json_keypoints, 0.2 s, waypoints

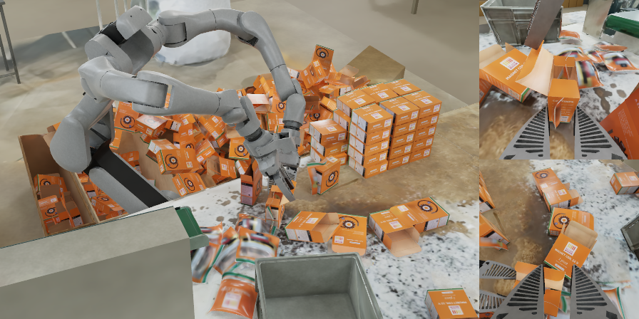R 563 -53 160, 46 15 -87, 31 -95 0, 51. L 500 36 58, 6 -74 -67, -99 -14 7, 48. Camera 908 -1462 1270, -28 78 -56, 94 34 0
{"right": {"points": [507.9, -70.9, 265.2, 552.4, -18.8, 160.4, 574.3, -86.5, 160.2]}, "left": {"points": [493.6, 124.3, 138.9, 467.1, 31.0, 60.7, 533.9, 40.5, 55.9]}}

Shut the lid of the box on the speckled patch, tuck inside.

{"right": {"points": [507.7, -70.8, 275.4, 552.7, -18.9, 170.8, 574.6, -86.5, 170.8]}, "left": {"points": [493.4, 124.4, 138.8, 467.5, 30.9, 60.7, 533.2, 40.3, 56.0]}}
